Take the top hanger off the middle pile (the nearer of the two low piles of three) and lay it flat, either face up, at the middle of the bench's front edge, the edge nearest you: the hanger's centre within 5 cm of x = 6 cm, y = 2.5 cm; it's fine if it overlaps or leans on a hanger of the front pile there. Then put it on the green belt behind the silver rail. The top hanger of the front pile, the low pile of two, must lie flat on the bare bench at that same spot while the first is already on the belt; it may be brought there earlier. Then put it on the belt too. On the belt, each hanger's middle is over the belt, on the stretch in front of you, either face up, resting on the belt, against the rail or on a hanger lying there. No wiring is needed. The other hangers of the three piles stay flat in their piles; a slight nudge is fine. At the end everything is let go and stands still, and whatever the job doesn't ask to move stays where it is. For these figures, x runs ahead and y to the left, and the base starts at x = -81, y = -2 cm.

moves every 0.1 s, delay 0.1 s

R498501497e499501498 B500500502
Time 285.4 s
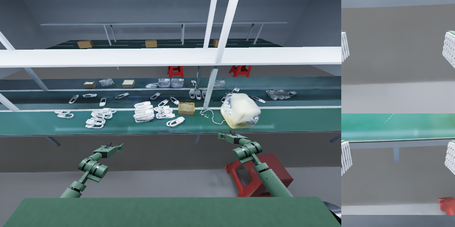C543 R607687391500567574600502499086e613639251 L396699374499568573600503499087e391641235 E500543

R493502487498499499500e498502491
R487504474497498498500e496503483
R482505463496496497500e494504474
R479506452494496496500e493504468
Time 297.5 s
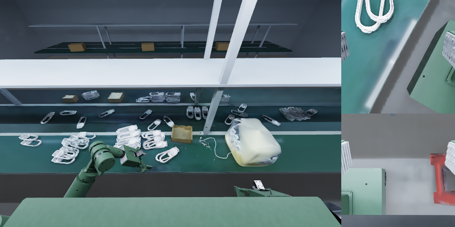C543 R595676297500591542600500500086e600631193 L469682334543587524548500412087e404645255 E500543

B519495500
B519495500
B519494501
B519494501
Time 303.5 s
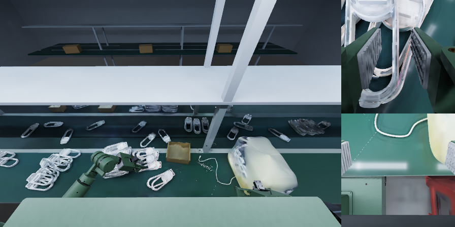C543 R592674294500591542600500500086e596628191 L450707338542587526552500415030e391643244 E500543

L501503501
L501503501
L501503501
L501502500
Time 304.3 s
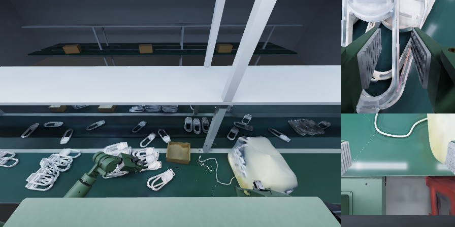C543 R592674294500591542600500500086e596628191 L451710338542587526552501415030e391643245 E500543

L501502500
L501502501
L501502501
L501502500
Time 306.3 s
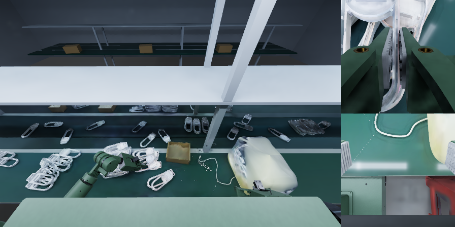C543 R592674294500591542600500500086e596628191 L452709339542587526552500414006e392643245 E500543

L501487501
L500486501500500499494
L500492501
hold
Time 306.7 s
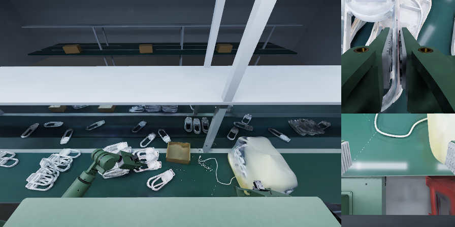C543 R592674294500591542600500500086e596628191 L452704339543587525552500414006e392643246 E500543

hold
hold
L501500497500502500494e498500500
L501502488500508501494e494499500
L501504478500515502494e488499501
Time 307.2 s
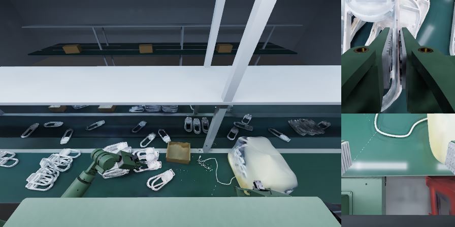C543 R592674294500591542600500500086e596628191 L452704337544587524549500413006e390643247 E500543

L501504469500521502494e483498501
L500504461500525502494e479497501
L498504456500528502494e476496501
L495503452500530501494e476495501
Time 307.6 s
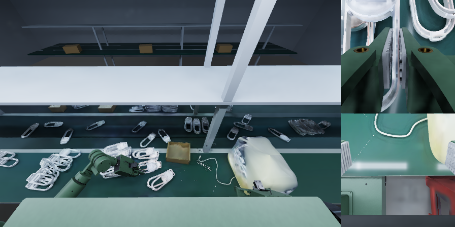C543 R592674294500591542600500500086e596628191 L453706322547588508516501401006e383642247 E500543

L493501452500529499494e476494500
L492500455500526498494e478494500
L491499460500523499494e482495500
L492498469499517499494e487496501
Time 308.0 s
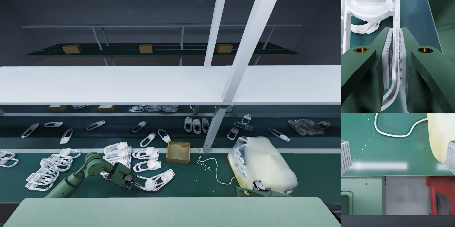C543 R592674294500591542600500500086e596628191 L450706301547587487472501404006e373639247 E500543

L496499483499510499494e492497501
L499500495500504499494e497499501
hold
hold
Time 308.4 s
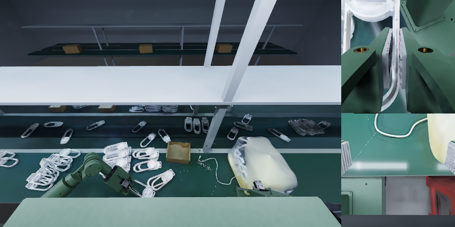C543 R592674294500591542600500500086e596628191 L449705295546587481460501408006e370638248 E500543

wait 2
L496507500e498500498
L489520501e496499495
L488521501e496499495
L494510500e498499498
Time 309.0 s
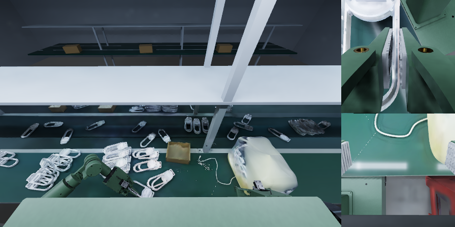C543 R592674294500591542600500500086e596628191 L446710295546587481460501408006e369638247 E500543

L499502500
hold
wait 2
L500502500
L500504500
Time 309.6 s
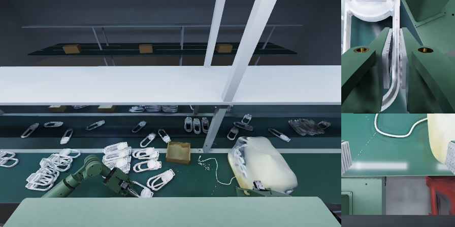C543 R592674294500591542600500500086e596628191 L445712295546587481460501408006e369638246 E500543

L500504500
L500503500
L500503500
L500503500
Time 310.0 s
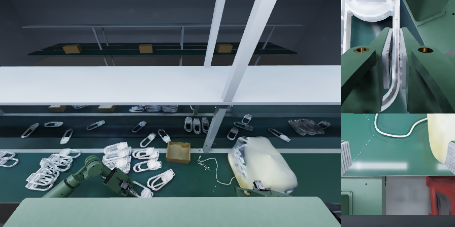C543 R592674294500591542600500500086e596628191 L445714295546587481460501408006e369638246 E500543

L500503500
L500503500
L500502500500499501494
L500502500
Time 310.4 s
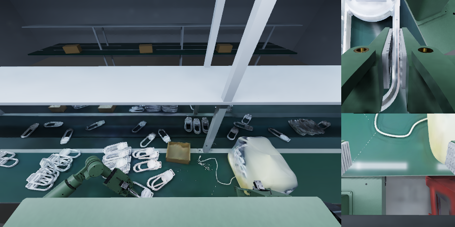C543 R592674294500591542600500500086e596628191 L445715295546587481460501408006e369638246 E500543

L500502500
L500502500
L500503500
L500503500
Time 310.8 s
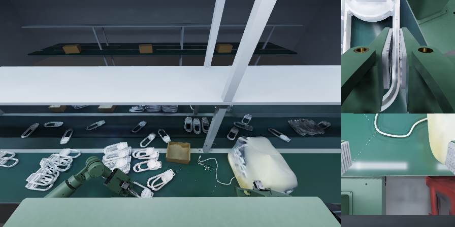C543 R592674294500591542600500500086e596628191 L445716295546587481461500408006e370638246 E500543

L500502500
L500502500
L500502500
hold
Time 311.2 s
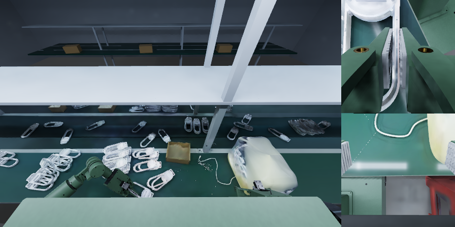C543 R592674294500591542600500500086e596628191 L445717295546587481461500408006e370638246 E500543

hold
hold
hold
L501500500500500500524
L500500500500500500524
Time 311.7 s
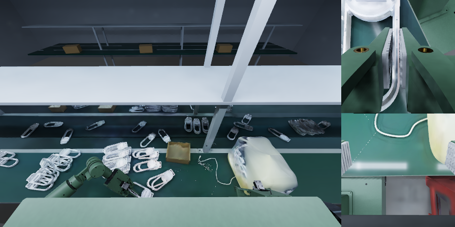C543 R592674294500591542600500500086e596628191 L445717295546587481461500408007e370638246 E500543

L500500500500500500521
L500500500500500500505
hold
hold
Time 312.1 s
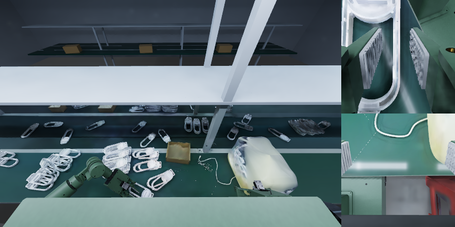C543 R592674294500591542600500500086e596628191 L445717295546587481461500408028e370638246 E500543

hold
L501494500
L501488500
L501487500
L500491500
L500497500
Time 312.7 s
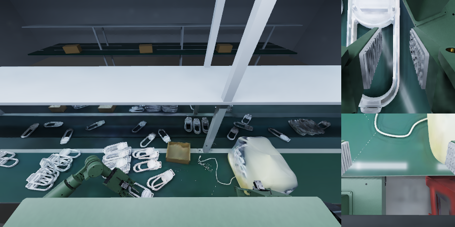C543 R592674294500591542600500500086e596628191 L445713295546587481461500408028e369638246 E500543

hold
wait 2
L500502501500501499500
L500504501
L499504500
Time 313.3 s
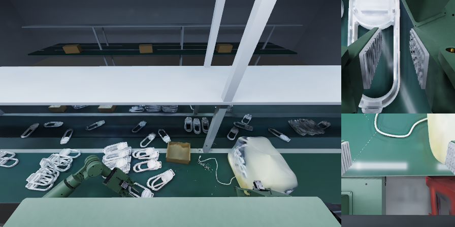C543 R592674294500591542600500500086e596628191 L445713295546587481460501408028e369638246 E500543

L500504500
L500504500
L500504500
L500504500
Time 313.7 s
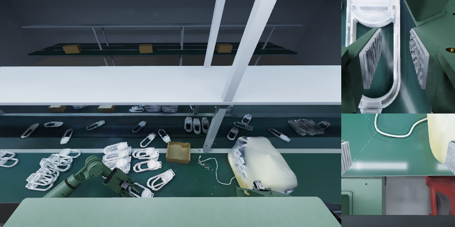C543 R592674294500591542600500500086e596628191 L445714295546587481460501408028e369638246 E500543

L499503500
L499502500
L500502500
L500503500
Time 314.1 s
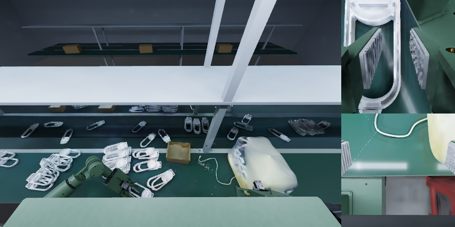C543 R592674294500591542600500500086e596628191 L445715295546587481460501408028e369638246 E500543

L500503500
L500502499
L500502500
L500503500
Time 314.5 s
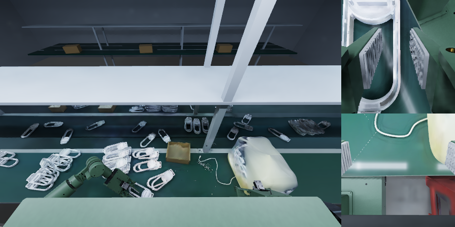C543 R592674294500591542600500500086e596628191 L445716295546587481460501408028e370638246 E500543

L500503500
L500502500
L500502500
L500502500
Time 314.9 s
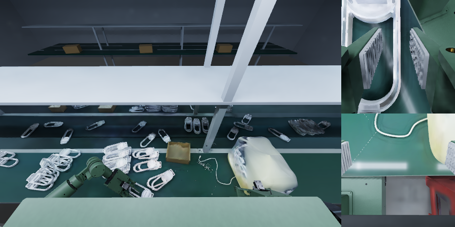C543 R592674294500591542600500500086e596628191 L445717295546587481460501408028e370638246 E500543

hold
hold
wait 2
L500500500499500500471
L500500500499500500471
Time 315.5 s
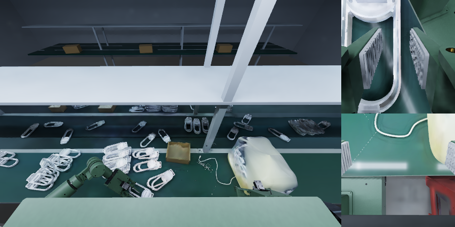C543 R592674294500591542600500500086e596628191 L445718295546586480460500408023e370638246 E500543

L500500500500500500483
L500500500500500500494
L500500500500500500494
L500500500500500500494
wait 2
L499494500
L499488500
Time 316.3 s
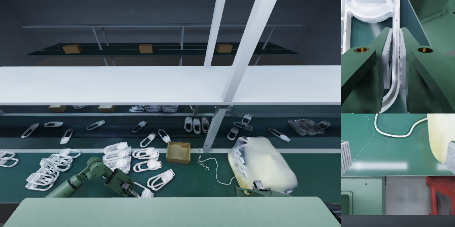C543 R592674294500591542600500500086e596628191 L445717295546586480460500408006e370638246 E500543

L500487500
L500487500
L500487500
L500486500
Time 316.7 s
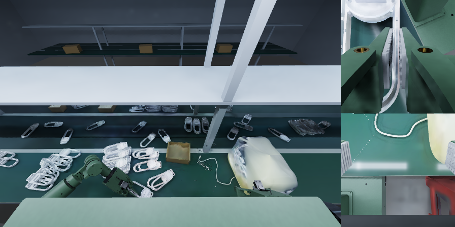C543 R592674294500591542600500500086e596628191 L445712295546586480460500408006e369638247 E500543

L500486500499499500494
L500492501
L500498501
hold
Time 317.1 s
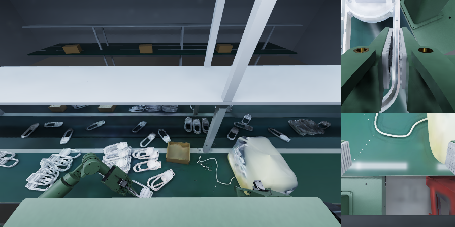C543 R592674294500591542600500500086e596628191 L445707295546586480461499408006e369637248 E500543

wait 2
L505497509e504500508
L518490531500497500494e515500528
L533478554500495499494e527496549
L542466565500495499494e535489563
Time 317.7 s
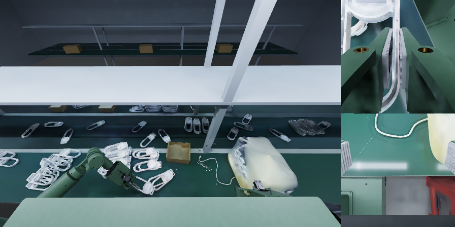C543 R592674294500591542600500500086e596628191 L450704304547586481464499407006e373637256 E500543

L544459565501496500494e537481565
L539459553e533477555
L525471532501499500494e521483534
L509489513e508493512
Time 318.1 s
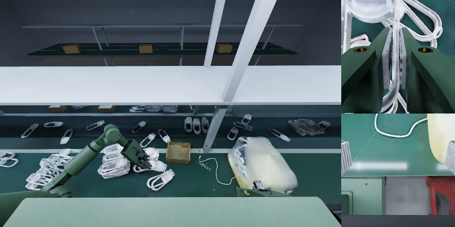C543 R592674294500591542600500500086e596628191 L467688328548586483468499405006e387630280 E500543

L500499502
hold
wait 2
L500502507500497501494e501499502
L496508528500487502494e502498504
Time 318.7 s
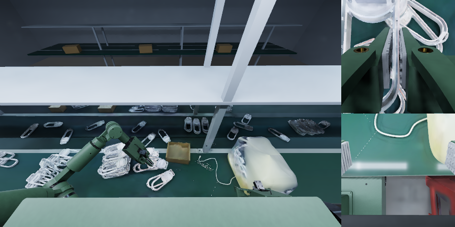C543 R592674294500591542600500500086e596628191 L468687331548586484470499405006e388628282 E500543

L490516553499476502494e502496506
L480522571499468502494e503494508
L469525582500462502494e504493509
L459527585501460502494e504492510
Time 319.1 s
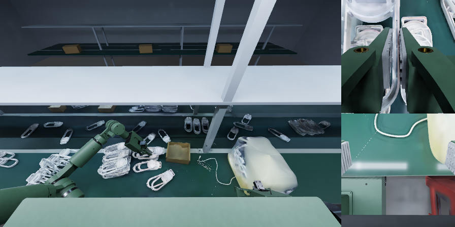C543 R592674294500591542600500500086e596628191 L461695357548588504511498401006e390626285 E500543

L450527580501461501494e505491511
L446525570501463500494e505491511
L448521557501467500494e504491510
L455517543502474499494e503493508
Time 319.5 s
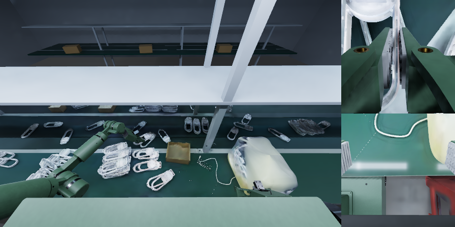C543 R592674294500591542600500500086e596628191 L439707391536588532566500425006e391623289 E500543

L466513529502481499494e503495505
L480508515501489500494e502497503
L494502505500497500494e500499501
hold
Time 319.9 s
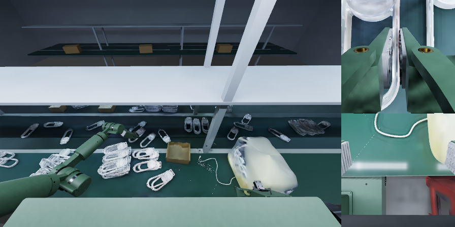C543 R592674294500591542600500500086e596628191 L426711402528587541582501443006e392621292 E500543

hold
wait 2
L500502500
L500505500
L500505500
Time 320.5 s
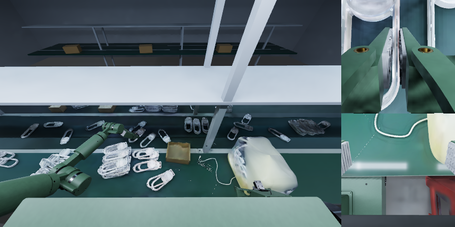C543 R592674294500591542600500500086e596628191 L426712402528587541582501443006e393620292 E500543

L500504500
L500504500
L500504500
L500503500
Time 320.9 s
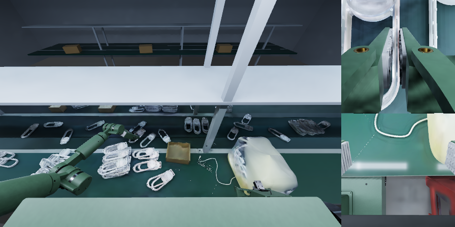C543 R592674294500591542600500500086e596628191 L426714402528587541582501443006e393620293 E500543

L500502500
L500502500
L500502500
L500502500
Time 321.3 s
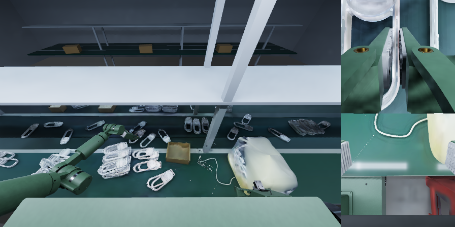C543 R592674294500591542600500500086e596628191 L426715402528587541582501443006e393620293 E500543

L500502500
L500502500
L500503500
L500503500
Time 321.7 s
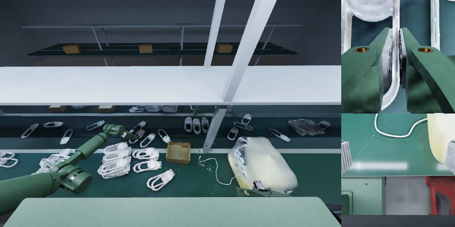C543 R592674294500591542600500500086e596628191 L426716402528587541582501443006e393620293 E500543

L500502500
L501502501
L501502501
L500501500
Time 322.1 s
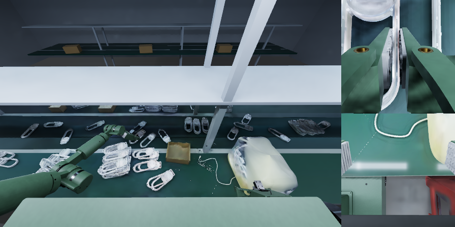C543 R592674294500591542600500500086e596628191 L426717402528587541582501443006e394619294 E500543

hold
hold
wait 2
L500500500501500500524
L500500500501500500524
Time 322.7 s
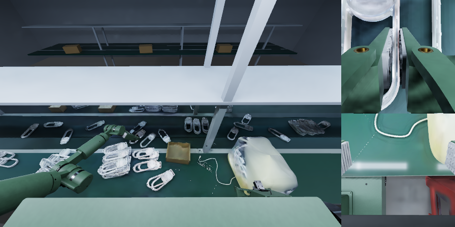C543 R592674294500591542600500500086e596628191 L426717402528587541582501443007e394619294 E500543

L500501499500499500521
L500500500500499500505
hold
hold
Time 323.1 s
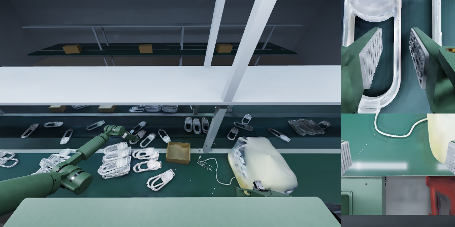C543 R592674294500591542600500500086e596628191 L426718402528587542582501443028e394620293 E500543

hold
L500494500
L500488500
L500487501
L500491501
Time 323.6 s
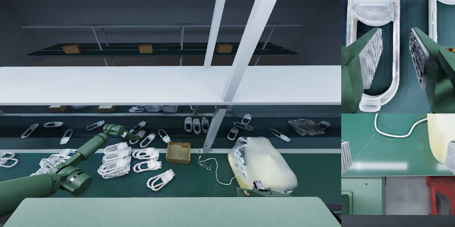C543 R592674294500591542600500500086e596628191 L427714402528587542582501443028e393621292 E500543

L500497500
hold
hold
hold
